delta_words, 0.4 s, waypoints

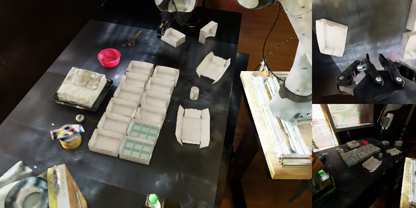R 28 795 1166, -26 96 7, -45 -6 -89, 34. Camera 916, 0 76 65, 100 0 0

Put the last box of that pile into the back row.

R right 86 down 9 away 167 tipnear 6 cw 16 tipright 14
